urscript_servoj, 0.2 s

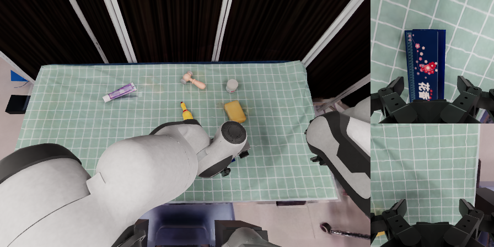R joints -13 -23 -17 -152 -8 130 22, 343 -440 225, 0 0 -100, -100 -1 0, 85. L joints -36 18 -13 -135 5 152 -29, 321 -143 57, -3 -1 -100, -93 -36 3, 85. Camera 158 -14 880, 37 0 -93, 1 -100 0
servoj([-0.2231, -0.4030, -0.2912, -2.6572, -0.1475, 2.2647, 0.3855]) # right
rq_move(0) # right
servoj([-0.6289, 0.3103, -0.2338, -2.3587, 0.0902, 2.6443, -0.5103]) # left
rq_move(1) # left

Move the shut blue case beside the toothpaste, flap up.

rq_move(1) # right
servoj([-0.6506, 0.3317, -0.2060, -2.3604, 0.1359, 2.6759, -0.5459]) # left
